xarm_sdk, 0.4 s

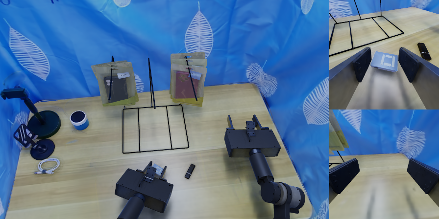R 575 -287 104, 97 0 -26, 0 -100 0, 85. L 415 26 46, 79 -31 -53, -36 -93 0, 46. Camera 78 4 867, 58 -1 -81, -1 -100 0
right.set_servo_cartesian([575.4, -286.8, 104.4, -179.6, -75.1, -0.2])
right.set_gripper_position(844)
left.set_servo_cartesian([415.1, 25.6, 46.0, -180.0, -58.3, -21.3])
left.set_gripper_position(450)

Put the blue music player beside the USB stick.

right.set_gripper_position(850)
left.set_servo_cartesian([409.1, 18.6, 45.3, -179.6, -58.4, -22.4])
left.set_gripper_position(390)
